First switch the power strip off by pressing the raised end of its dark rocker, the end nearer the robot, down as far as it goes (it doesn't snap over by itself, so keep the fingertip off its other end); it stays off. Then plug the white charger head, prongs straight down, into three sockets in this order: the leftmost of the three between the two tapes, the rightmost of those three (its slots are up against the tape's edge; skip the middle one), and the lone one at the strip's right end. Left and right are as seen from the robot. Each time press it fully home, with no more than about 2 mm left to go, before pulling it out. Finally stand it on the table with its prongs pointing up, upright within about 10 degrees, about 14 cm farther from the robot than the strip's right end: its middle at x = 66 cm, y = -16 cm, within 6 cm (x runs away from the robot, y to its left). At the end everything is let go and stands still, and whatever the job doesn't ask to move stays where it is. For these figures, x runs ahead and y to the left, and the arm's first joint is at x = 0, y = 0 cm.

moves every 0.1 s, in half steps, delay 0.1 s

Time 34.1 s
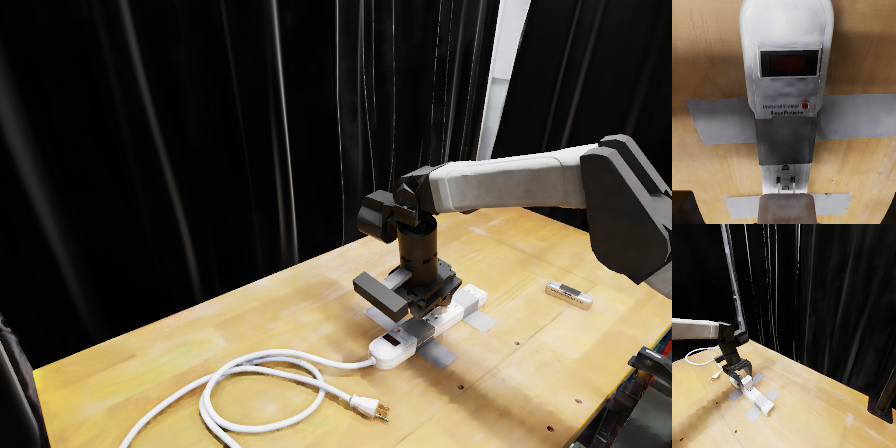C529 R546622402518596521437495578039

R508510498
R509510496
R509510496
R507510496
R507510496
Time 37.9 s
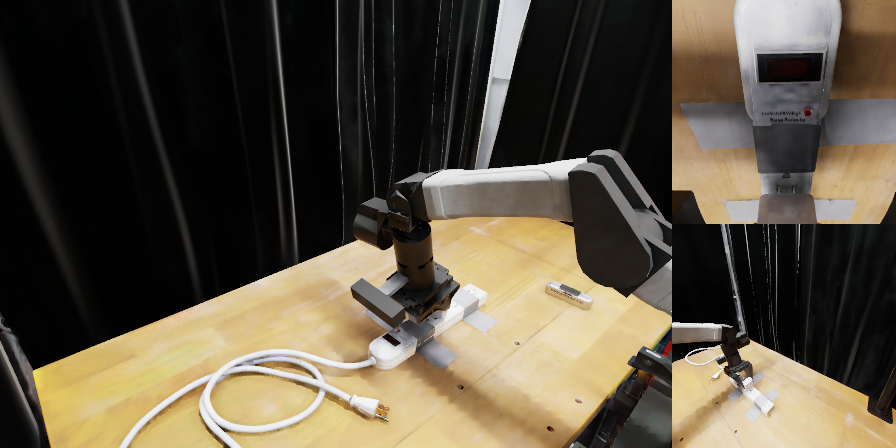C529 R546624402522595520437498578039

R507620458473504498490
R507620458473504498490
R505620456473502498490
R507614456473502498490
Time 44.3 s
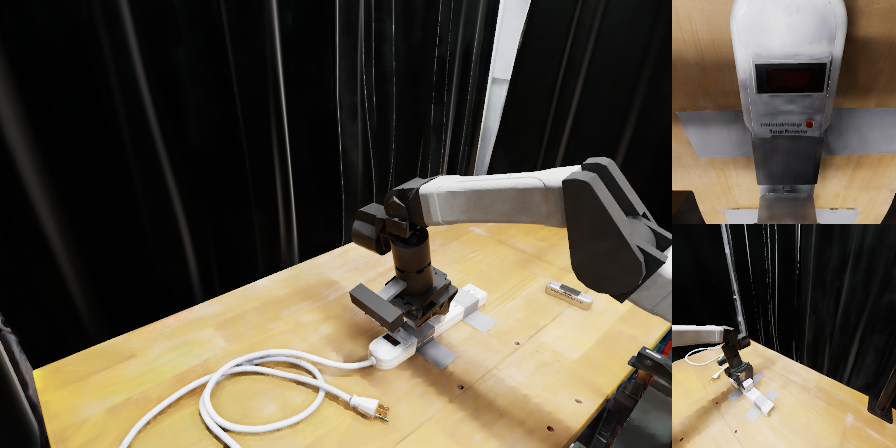C529 R546627402523596519437499578039

R476366550532500516490
R478374548534502515490
R476374548534502515490
R478374548532502514490
R478374548534502515490
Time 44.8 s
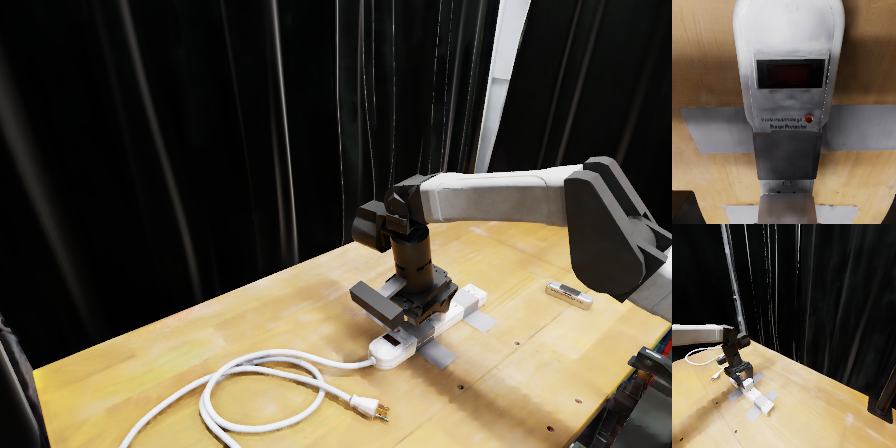C529 R546625402522596519437499578038

R476374550534502515490
R478398542530502514490
R487454523514500509490
R498516500
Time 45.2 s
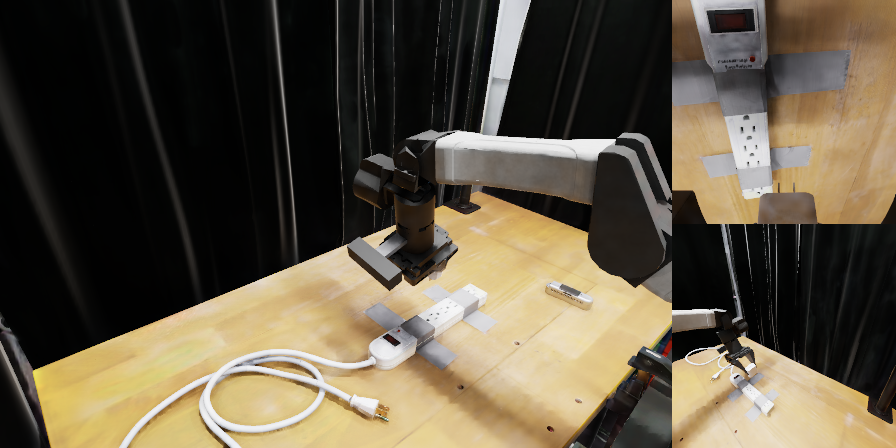C529 R543605409516593534438482577038

R502548491490500494490
R502550489490500494490
R502548491491500496490
R502538491491500496490
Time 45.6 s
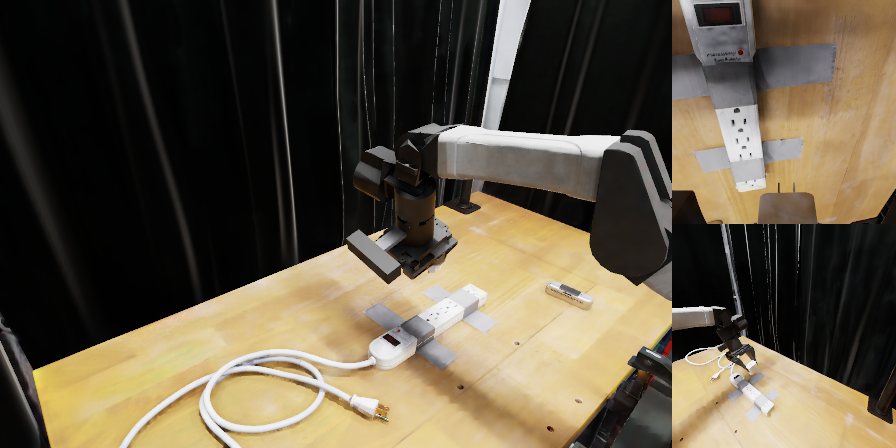C529 R543605409516592535439481577038

R501524494494500499490
R499514494
R499502496
hold
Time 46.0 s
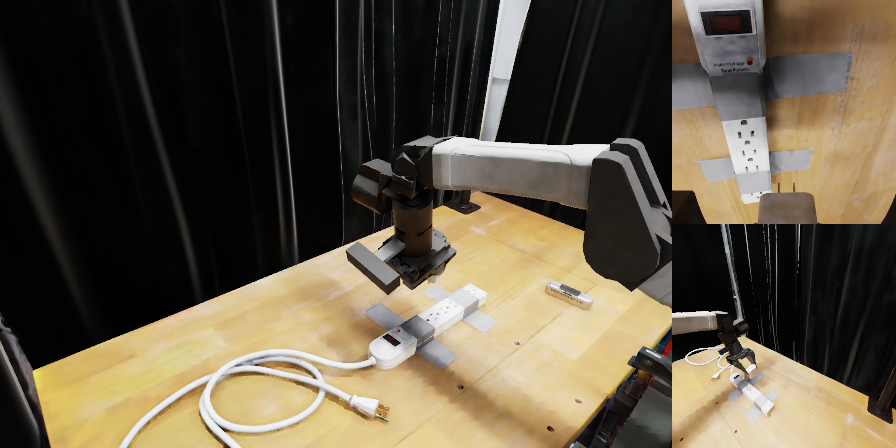C529 R543609409517593533438484577038

hold
R500496500
R498494500
R498492502
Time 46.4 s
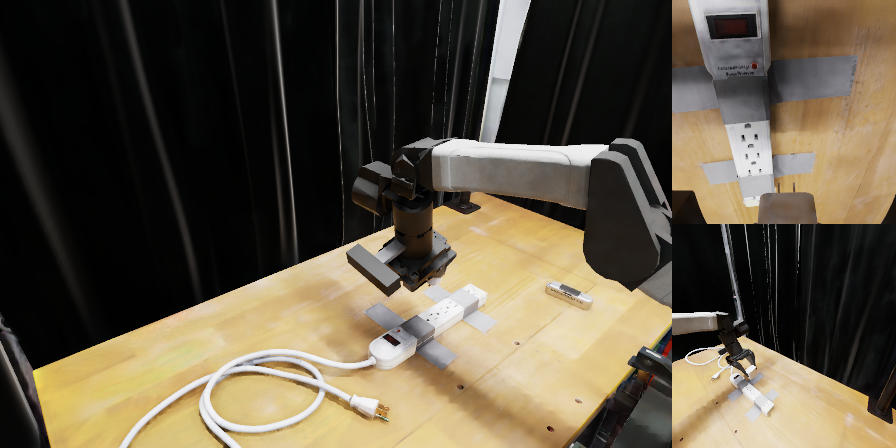C529 R543610408517593531438485577038

R498492502
R498492502
R498492500
R500492500
R522496507496500501490
R544500515492498500490
R538490514492498502490
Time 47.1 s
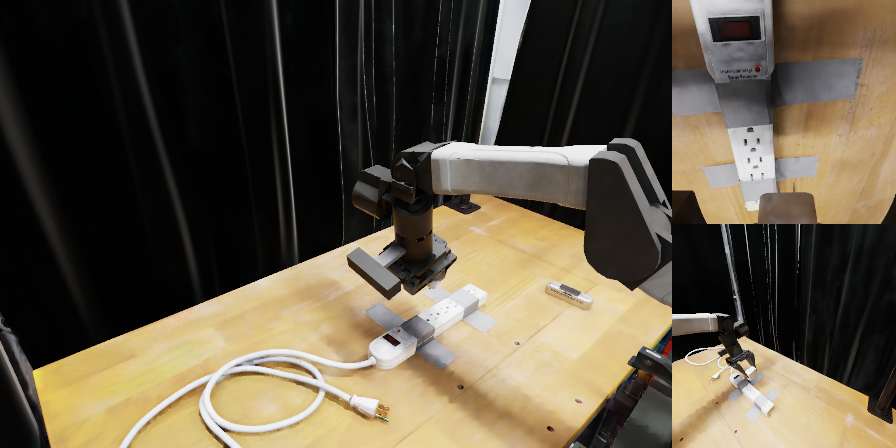C529 R545613407518594530438487578038

R542482522495498503490
R533478521497496505490
R528482514497494505490
R523488513497494503490
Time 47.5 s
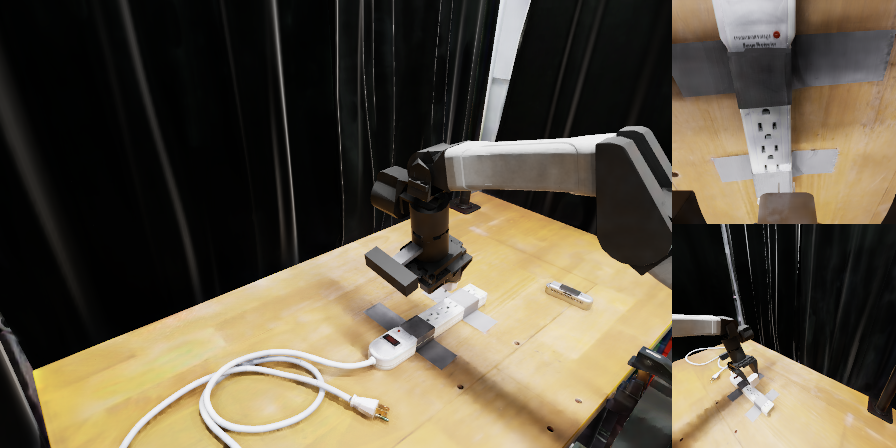C529 R552614410519595525440491579038

R521490510497494503490
R517490511498494502490
R510486508501494504490
R506484509501494504490
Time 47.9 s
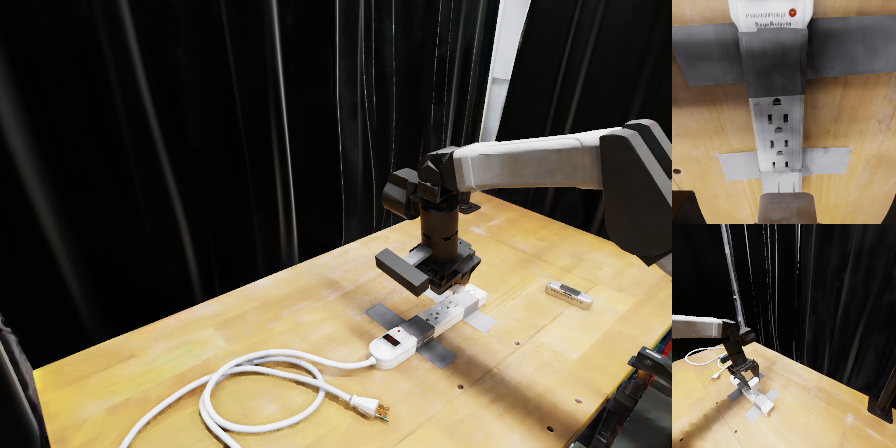C529 R556617410518596523440493579038

R508482508501494504490
R508486510
R512488510
R508484508
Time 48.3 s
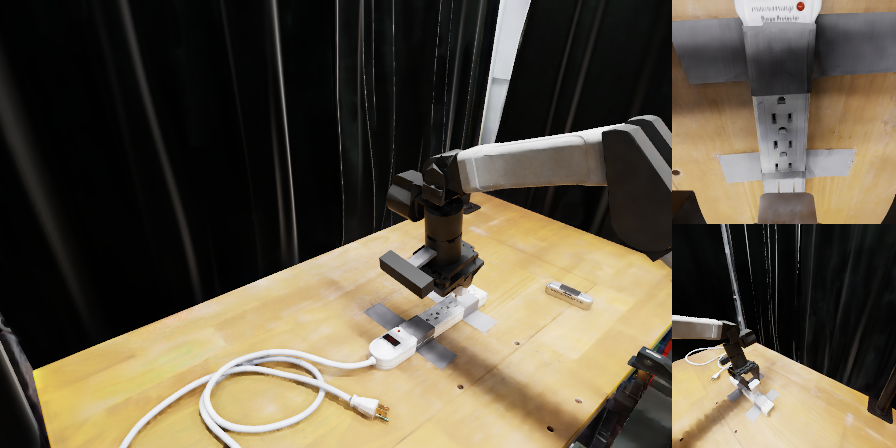C529 R557618411517596522439493579038

R504480507
R500476508
R498476509
R498476509
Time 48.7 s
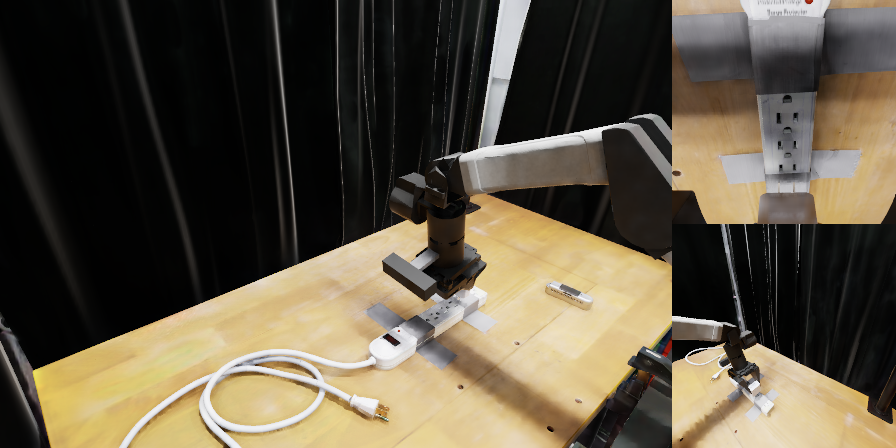C529 R558619410518596522439494579038

R498476509
R500478508
R499486506
R501496504
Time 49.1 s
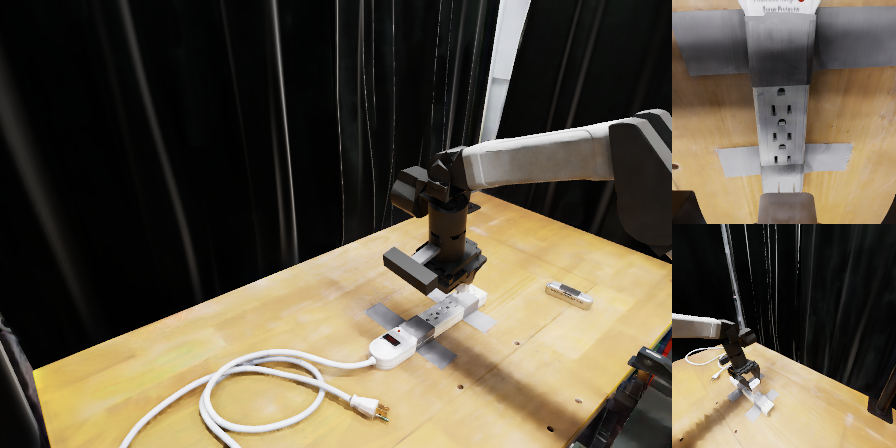C529 R558616411516596523438492578038

hold
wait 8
R496510501
R491518504501500504490
R492526502498500502490
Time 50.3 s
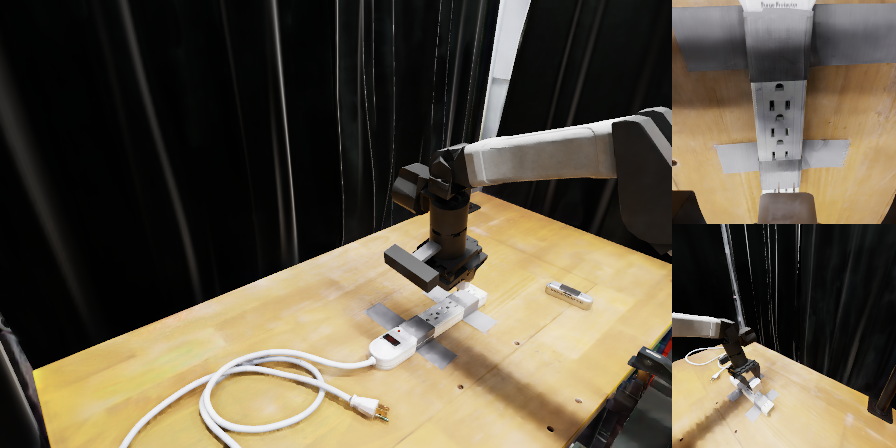C529 R558615412515596524437491577038

R497534497
R504540491493500495490
R508546488490502494490
R510546488490502492490
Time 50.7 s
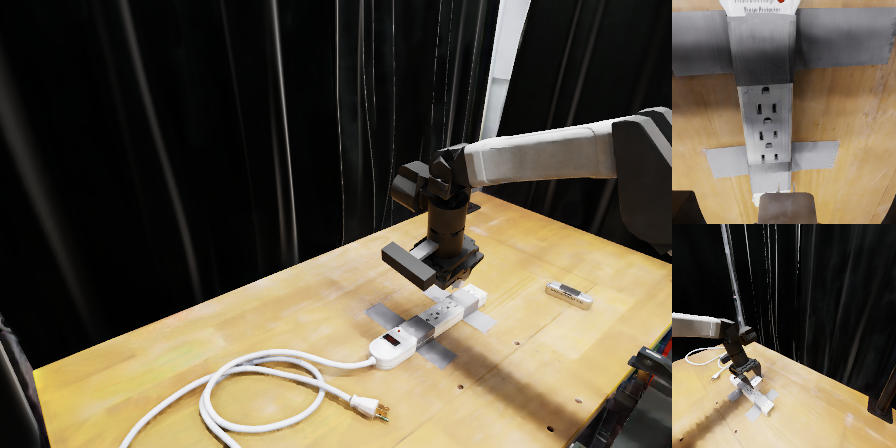C529 R556616413513596525438488577038

R510550488490500492490
R508546490492500493490
R508542490492500493490
R510544488492502492490
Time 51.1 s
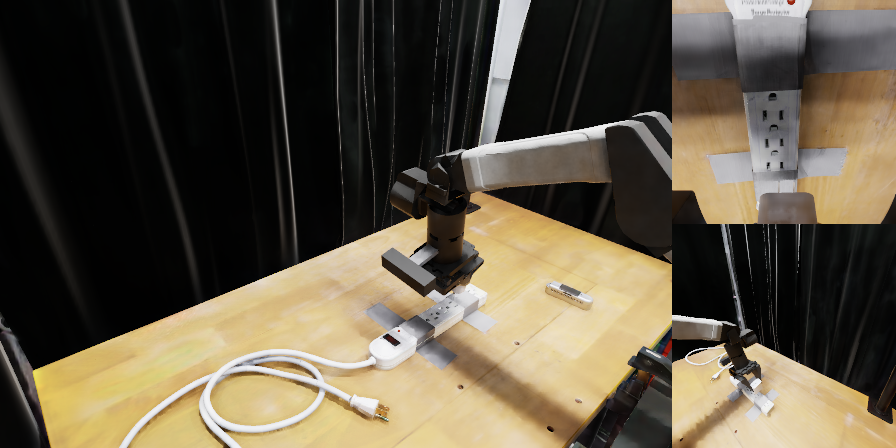C529 R557618412514596524437490577038

R510544488492502492490
R508542490492502493490
R507534492495500495490
R507528492495500495490
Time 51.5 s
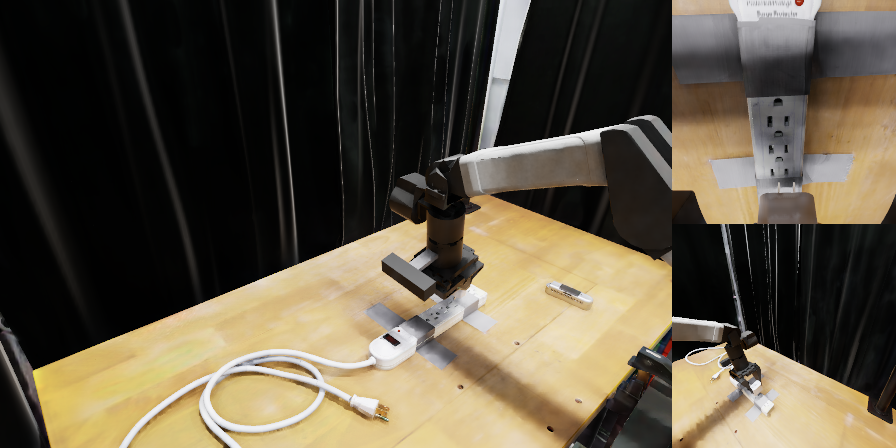C529 R557620412515596522437492578038

R507528492495500495490
R507528492495502495490
R507526492495502495490
R505520495
R500506500
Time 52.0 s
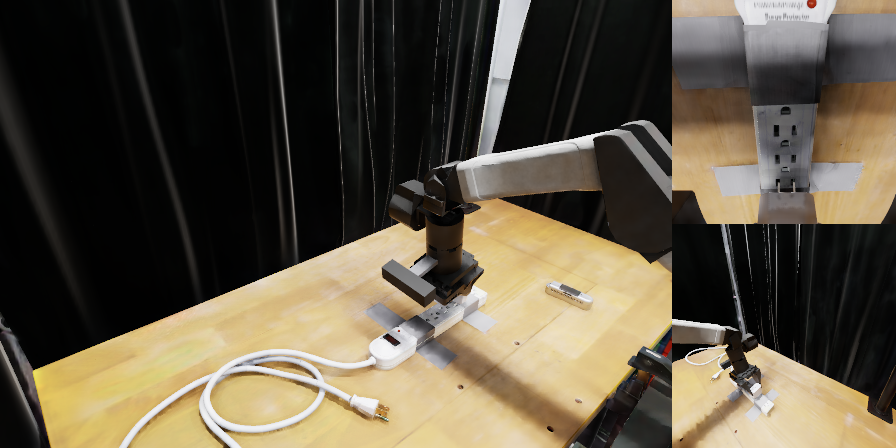C529 R558623411517596521437494578038

hold
hold
R498506502
R498516502
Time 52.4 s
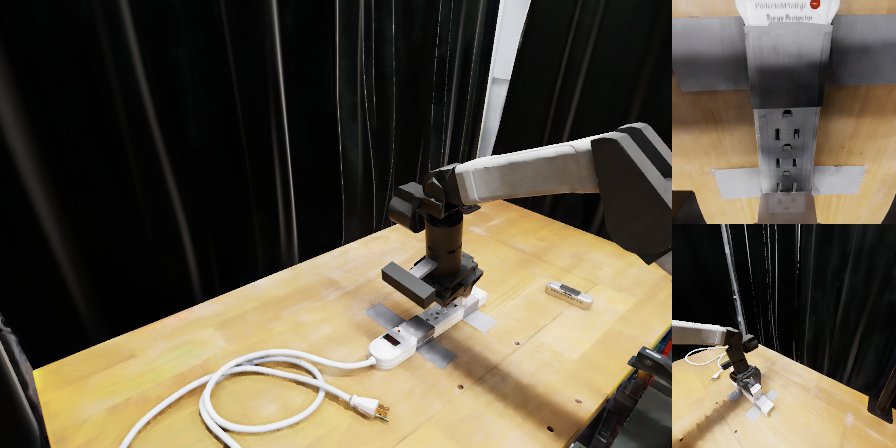C529 R558624411517596520437495578038

R500538490495500497490
R502556479489502494490
R502558479488500492490
R503572475486500493490
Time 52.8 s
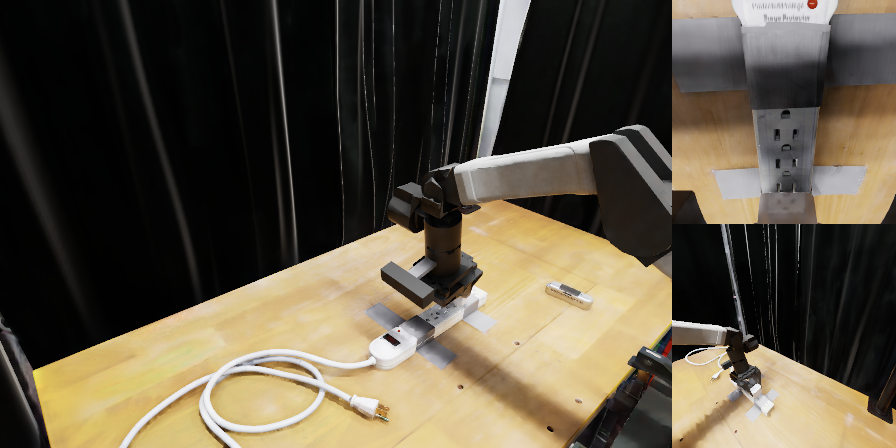C529 R558624411518596520438495578038

R503584469482500494490
R503588469482500494490
R504596464480500494490
R504602462479502496490
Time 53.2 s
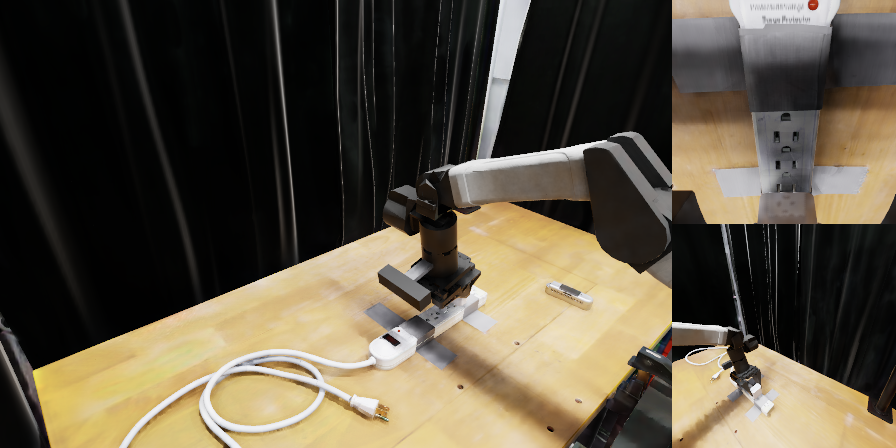C529 R557624411521596520438497579038

R506608460475502497490
R505610458475502499490
R505602456473500500490
R500500500500500500490
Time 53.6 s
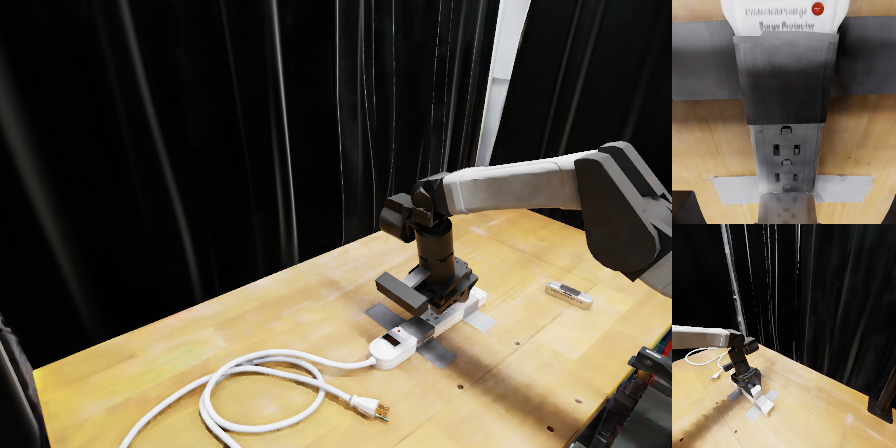C529 R557627411524595520438499579038

R500500500500500500490
hold
R498504498
R497528488492500502490
R498546480488500503490
R498560474484500503490
R501572469480500504490
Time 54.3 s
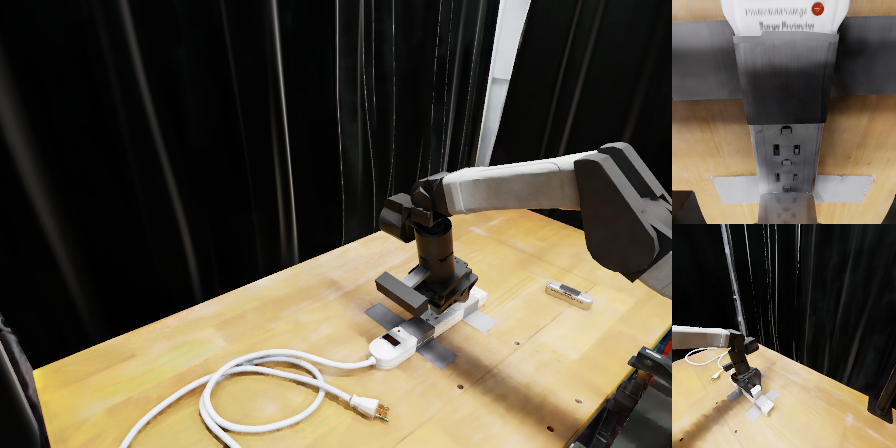C529 R557627411524595520438499579038

R501576467480500502490
R502584463478500503490
R502590461476500503490
R503594456474500504490
R503594456474500504490
R502600454472500504490
R502606452472500504490
R503610448470500504490
R503614448470500504490
R503614446470500504490
R503614446470500504490
R503614446470500504490
R505614446468500505490
R505614446468500505490
R503614446468500505490
R503614446468500505490
R503614448470500504490
R503568467482500502490
R503522487494500499490
R500484500502500502490
R495444515509500504490
R492424520513500505490
R488404527518500508490
R488390531522500507490
R487376536526502507490
R487380536528502506490
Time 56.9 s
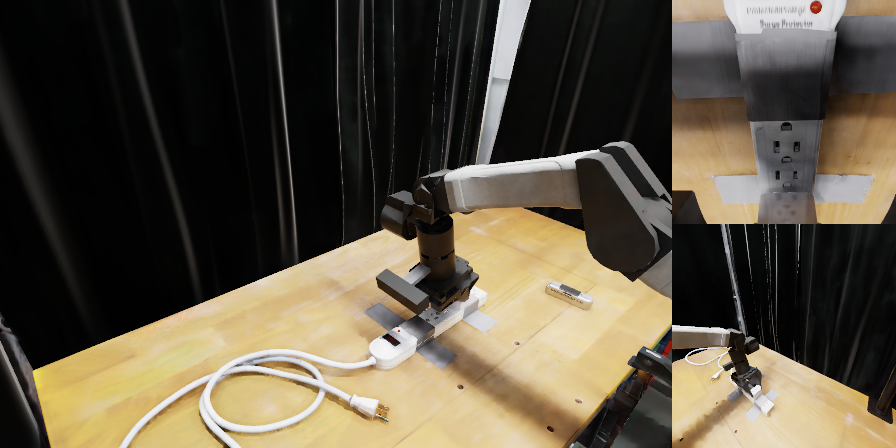C529 R557626411522596519439499579038

R489388535528502506490
R491394535528502506490
R491394535528502504490
R491394535528502504490
R491394535528502506490
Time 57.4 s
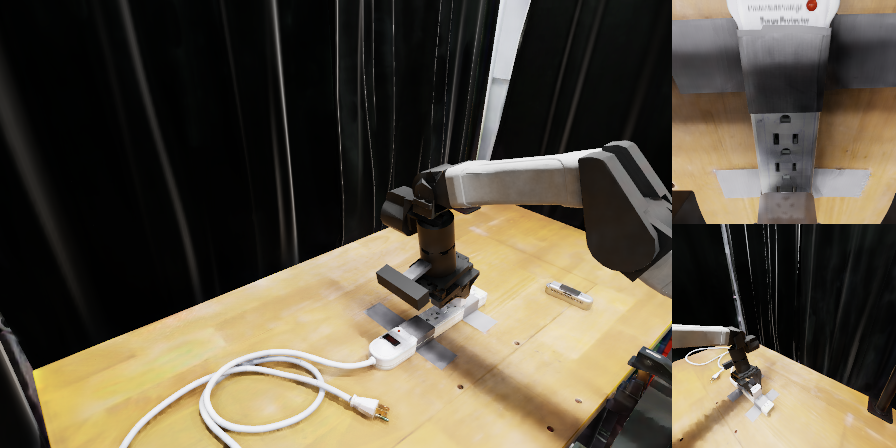C529 R557624411522596518439499579038

R492396537528502506490
R493398534528502504490
R495402534526502505490
R496458509509500504490
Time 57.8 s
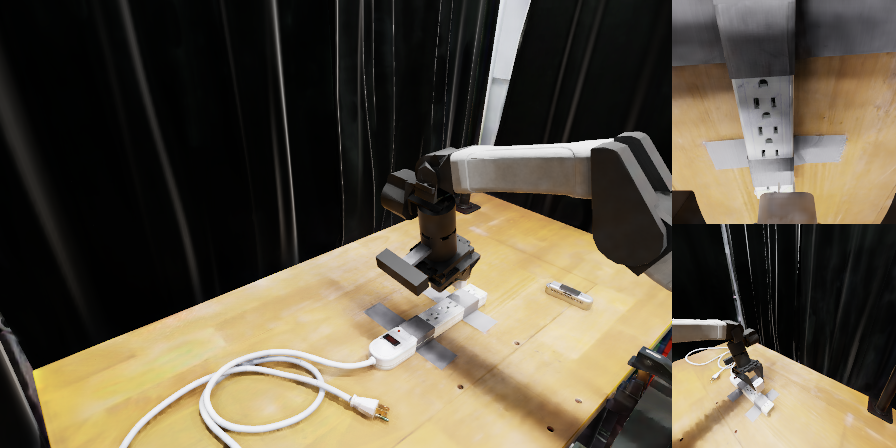C529 R557611416521593530440488579038

R502542483487498499490
R504598472476496493490
R502600473476496493490
R501584477478496495490
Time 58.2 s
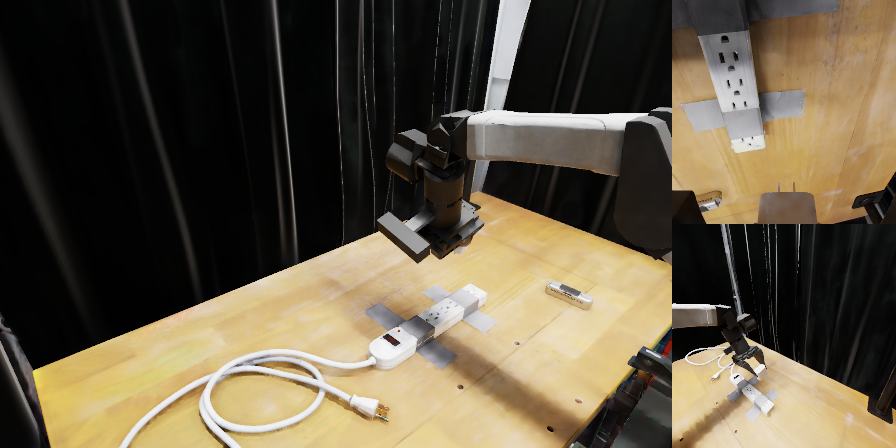C529 R556602418519591537441481578038

R499558484485496497490
R498528492492498500490
R498506498
R498498502
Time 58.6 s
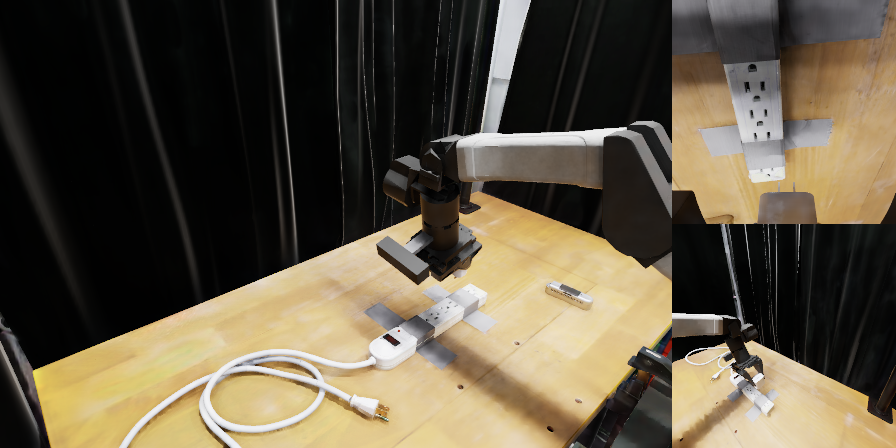C529 R557611416521593529440489579038

R498496502
R499496504
R498496502
R499496504
R498496502
R498496502
R500496502
R519500514498498502490
R537504521495498503490
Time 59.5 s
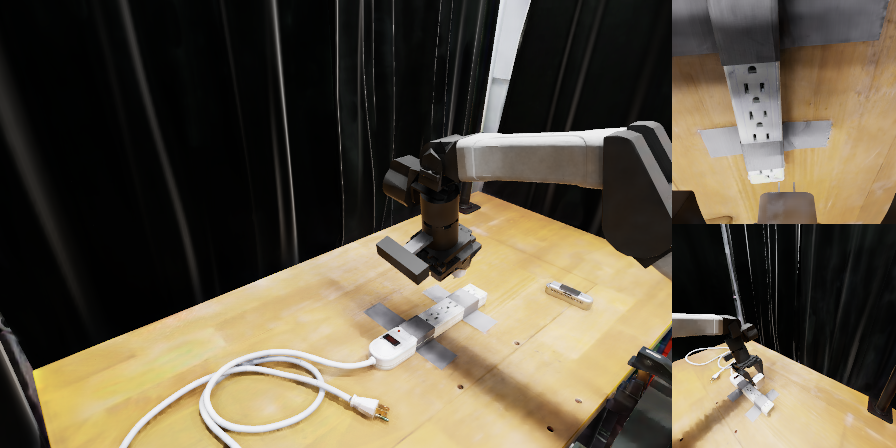C529 R556611416520593529439488579038

R541508520493498504490
R550506516492498502490
R540500514495498503490
R528492506495496505490
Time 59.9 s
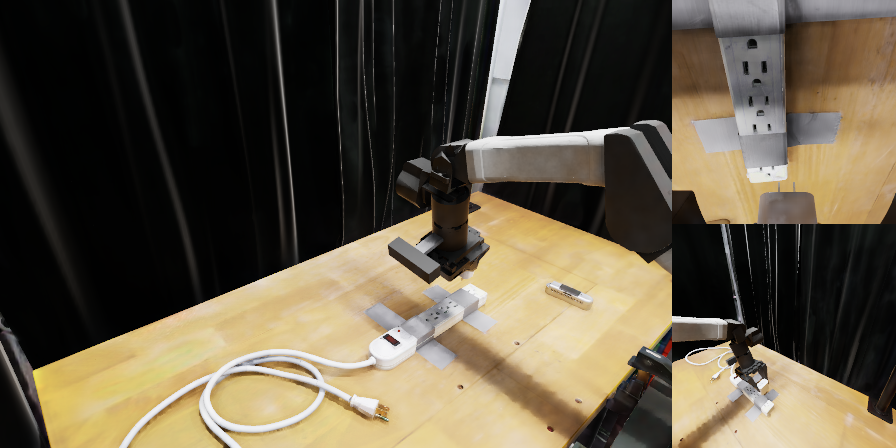C529 R563615419520594526439491579038

R518480506497496507490
R515478505499498506490
R513474505501498506490
R515474505503500505490
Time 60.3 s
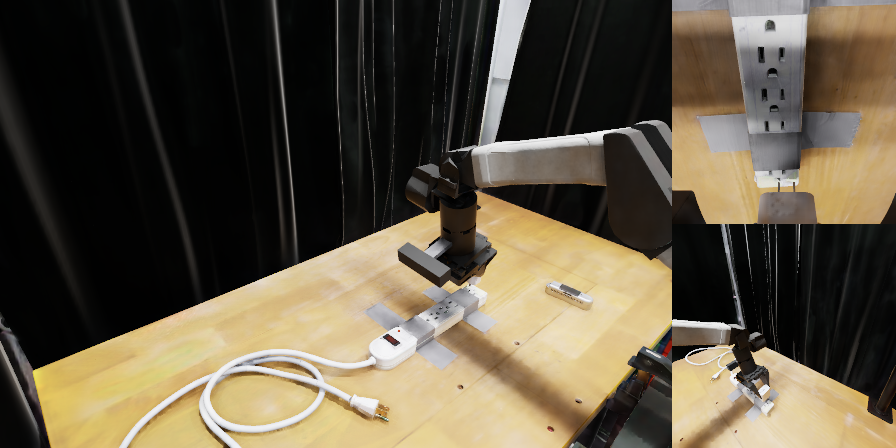C529 R566619420520595523438494578038

R515474505503500505490
R513468505506500507490
R508458507506500507490
R505454505506500507490
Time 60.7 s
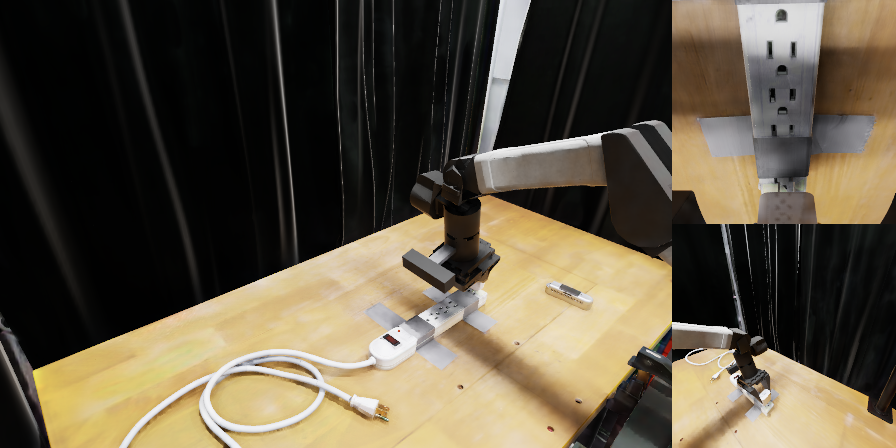C529 R568622420520596522438495578038

R501450504506500507490
R501452504506500507490
R501452504506502507490
R503454503506502507490
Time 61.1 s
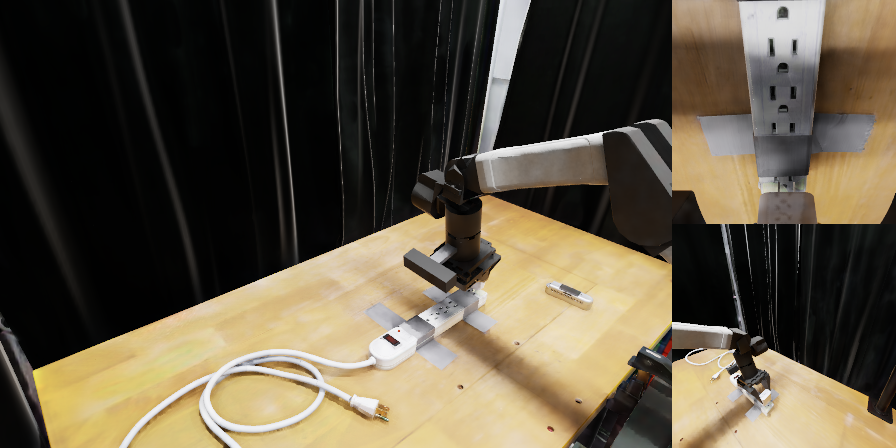C529 R568621420519596522437495578038

R501458504505502505490
R501470504
R500488500
hold
